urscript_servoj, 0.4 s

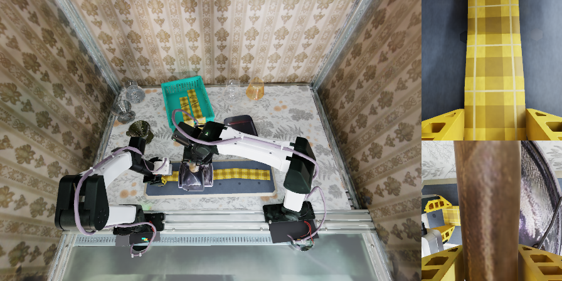R joints 61 104 95 -62 3 68, 197 62 160, 19 26 -95, -8 -96 -28, 37. L joints -8 79 36 -45 30 88, 189 205 26, -2 -50 -87, -100 6 -1, 44. Camera -124 1 852, 50 -1 -87, -7 -100 -3
servoj([1.0607, 1.8220, 1.6619, -1.0777, 0.0521, 1.1944]) # right
rq_move(155) # right
servoj([-0.1400, 1.3827, 0.6261, -0.7777, 0.5149, 1.5445]) # left
rq_move(134) # left

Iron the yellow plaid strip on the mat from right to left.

servoj([1.0599, 1.8287, 1.6715, -1.0460, 0.0463, 1.1956]) # right
rq_move(255) # right
servoj([-0.1422, 1.3902, 0.6208, -0.7840, 0.5078, 1.5340]) # left
rq_move(255) # left
